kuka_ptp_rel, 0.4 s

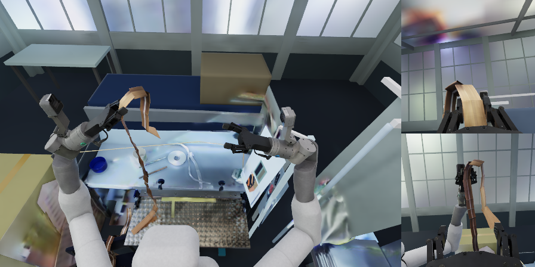R joints 81 52 -24 -88 97 50 48, 340 -140 717, 1 96 27, 100 -1 0, 71. L joints -84 38 11 -88 -104 46 -20, 348 145 814, 10 -83 56, -99 -14 -2, 29. Camera -57 -58 1140, 69 -1 -72, 1 -100 2

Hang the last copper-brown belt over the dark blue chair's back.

R: PTP_REL {A1 -4.62, A2 2.84, A3 -3.37, A4 -7.74, A5 0.03, A6 -4.72, A7 -1.24}
R: GRIP(72.1)
L: PTP_REL {A1 -9.48, A2 -5.35, A3 -0.15, A4 -0.11, A5 5.55, A6 -13.72, A7 19.38}
L: GRIP(0.0)
